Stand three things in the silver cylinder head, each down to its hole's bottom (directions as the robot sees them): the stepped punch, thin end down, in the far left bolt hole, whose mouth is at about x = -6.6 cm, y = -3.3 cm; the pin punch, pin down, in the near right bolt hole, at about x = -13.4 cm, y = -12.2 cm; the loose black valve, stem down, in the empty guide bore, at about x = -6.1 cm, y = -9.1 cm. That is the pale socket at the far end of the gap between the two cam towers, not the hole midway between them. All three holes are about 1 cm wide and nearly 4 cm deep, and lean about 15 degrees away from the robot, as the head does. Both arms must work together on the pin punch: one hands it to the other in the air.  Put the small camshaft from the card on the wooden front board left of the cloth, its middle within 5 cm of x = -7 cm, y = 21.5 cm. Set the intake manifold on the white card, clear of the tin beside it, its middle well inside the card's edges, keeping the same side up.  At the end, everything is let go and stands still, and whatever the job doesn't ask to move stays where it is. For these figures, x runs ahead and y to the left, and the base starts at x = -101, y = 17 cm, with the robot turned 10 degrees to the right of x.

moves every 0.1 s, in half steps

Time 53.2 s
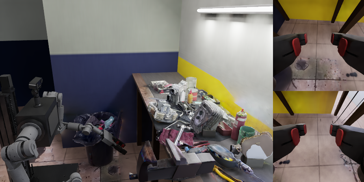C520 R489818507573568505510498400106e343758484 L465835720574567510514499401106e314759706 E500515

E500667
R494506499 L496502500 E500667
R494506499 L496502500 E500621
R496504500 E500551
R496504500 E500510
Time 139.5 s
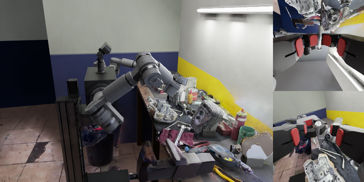C520 R552614624502526596597525491106e506552477 L551623627535511407593501536002e444611749 E500545

hold
hold
R500500500500500500460
R500500500500500500460
R499502504500500500460
R501502504500500500460
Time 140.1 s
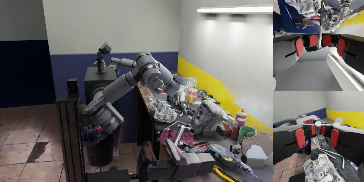C520 R552614625502527596597524492026e506552477 L550622627535511407594501535002e444611749 E500545

R501502504500500500484
R499498504500500500477
R500500502
hold
hold
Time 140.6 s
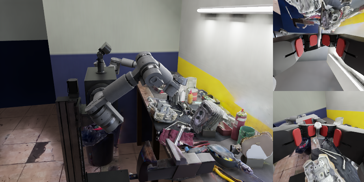C520 R552615626501527596597525492003e506552478 L550622627535511407594500535002e444611749 E500545

hold
L500502500500500500540
L500502500500500500540
L500500500500500500540
L498500500500500500540
L500500500500500500540
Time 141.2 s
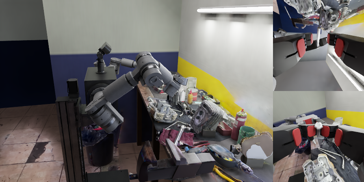C520 R552615625502527596597524491002e506552478 L551622628536511408593501537075e444611749 E500545

L500500500500500500530
L498500500500500500513
hold
hold
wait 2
L494498515
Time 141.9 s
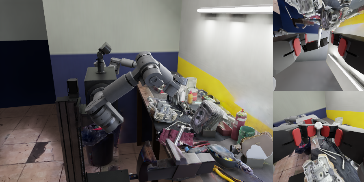C520 R552615625502527596597524491002e506552478 L550622628535511407593501536106e443611749 E500545

L488496528
L483494544
L480494556
R497500479488500502499 L480494556
R496500457477502505499 L481494550
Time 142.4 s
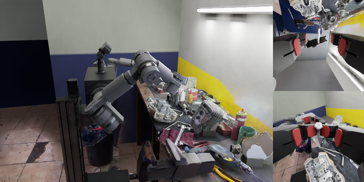C520 R552614623502532595596526489002e503550479 L545621640535511407593501536106e438612750 E500545

R494500434465502505499 L485496536
R492500418457502506499 L491498523
R490504405450504507499 L494498511
R489506401448504508499
R487524413454502507499
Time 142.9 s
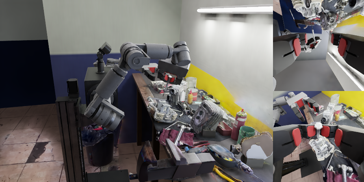C520 R551614602501565576594526476002e489543486 L544620645535511407593501536106e435613750 E500545

R483542427461502506499
R482550459479502505499
R486550488
R492536497
R494522499
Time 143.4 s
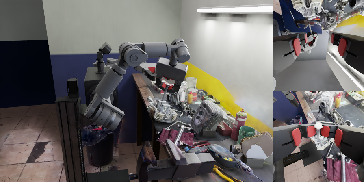C520 R547626592499577564592525471002e487543491 L544620645535511407593501536106e435613750 E500545

R498510500
hold
hold
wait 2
R494506501495498495499 L501530494511492508500
R486514502491496493499 L504560488524486516500
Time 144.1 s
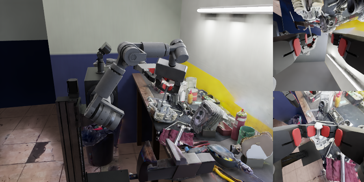C520 R546628592501578562593522471002e485543491 L544626644538518409592504539106e434612750 E500545

R484522502491498493499 L504586484535478521500
R484526500491498493499 L507600483543472527500
R488524498495498495499 L508604489543474527500
R492524499 L507600495541476524500
R494524499 L504598499539476522500
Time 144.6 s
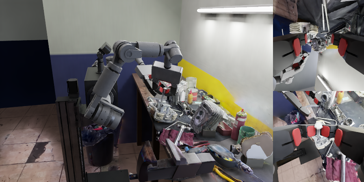C520 R542634592503581558594517472002e480541494 L544652641547559434578507562106e435606749 E500545

R494524499 L504594501537478520500
R492530499 L504582501532482519500
R490534499 L502574500528484516500
R492530499 L502552500521488511500
R496524499 L502534502513494508500
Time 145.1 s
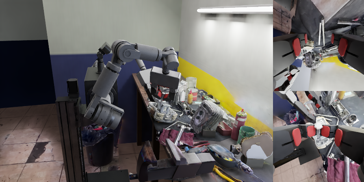C520 R540642592503581558594517472002e479541494 L545671641545579458567501574106e451589742 E500545

R496514499 L500518500507498505500
R498508500 L498506500
hold
hold
hold
hold
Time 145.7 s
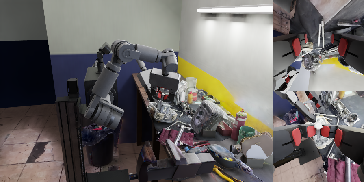C520 R540644591503581558594517471002e478541493 L545672641544580460567501574106e453587740 E500545

R501492496500500500540 L503500496498500498460
R499482490500500500540 L503500494498500498460
R498462471500500500540 L506500487498498498460
R496442457500500500540 L509502481498498498460
R501430456504500499540 L512500475498500498496
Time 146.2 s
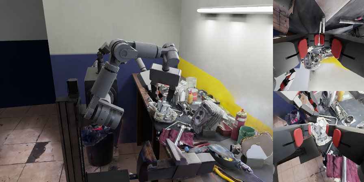C520 R539634586503580560595517472086e476539488 L547672638546579459566500575004e454586740 E500545

R504426458509498495528 L514498472496500497500e522504491
R521418481524492485515 L509502481e517512496
R538414504538486477500 L505506493
R546420519544486476500 L503504496
R544430527544486476500
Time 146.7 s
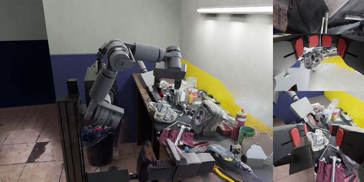C520 R547613585508559580599506486106e477538469 L548673635546578458566501575001e457587739 E500545

R534450519533490483500
R524466514522494489500
R511484508511496494500 Le504514503
Le504514503
hold
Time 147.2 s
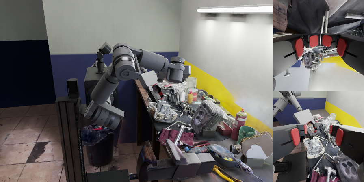C520 R551607587508547588600499491106e483541459 L549673634547578458566501575001e458589739 E500545

hold
hold
hold
hold
hold
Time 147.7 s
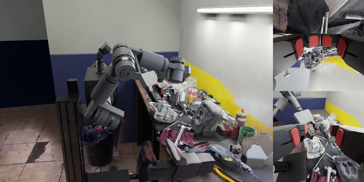C520 R551607587508547588600499491106e483541459 L548673635547578458566501575001e458589739 E500545

hold
hold
L500500500500500500528
L500500500500500500528
L500500500500500500526
hold
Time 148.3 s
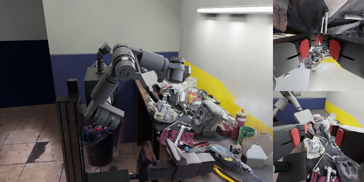C520 R551607587508547588600499491106e483541459 L549673635547578458566501575030e458589739 E500545

hold
hold
L500500500500500500510
L500500500500500500512
hold
